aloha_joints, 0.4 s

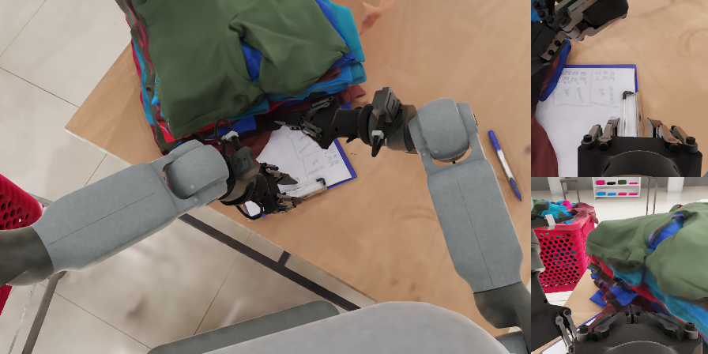R joints 124 -59 -146 91 5 -22 -65, 541 -177 119, 48 74 -47, 83 -55 0, 0. L joints -5 -74 71 -78 -54 29 18, 430 -186 25, 3 -64 -77, -99 -10 4, 41. Camera 101 -29 1039, 35 -10 -93, -27 -96 0
[-0.087, -1.293, 1.241, -1.360, -0.945, 0.514, 0.314, 0.46, 2.161, -1.023, -2.542, 1.585, 0.096, -0.386, -1.130, 0.00]

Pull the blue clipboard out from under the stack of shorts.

[-0.112, -1.298, 1.280, -1.360, -0.994, 0.489, 0.294, 0.45, 2.165, -1.025, -2.546, 1.582, 0.095, -0.386, -1.131, 0.00]
